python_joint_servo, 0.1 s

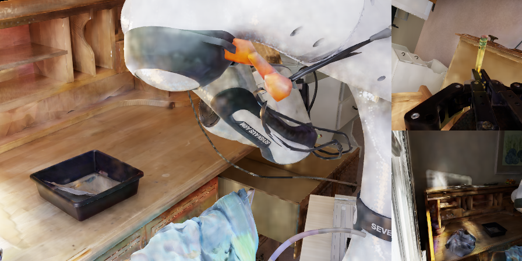R joints 43 64 -67 -159 -28 174 18, 162 -383 240, -44 -77 -46, -19 58 -79, 6. Camera 108 661 715, 26 -88 -40, -96 -28 0
arm.servo_j([0.756, 1.119, -1.178, -2.781, -0.493, 3.032, 0.319])
arm.gripper.move(0.006)

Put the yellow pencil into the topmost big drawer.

arm.servo_j([0.625, 1.263, -1.137, -2.731, -0.472, 3.193, 0.388])
arm.gripper.move(0.000)
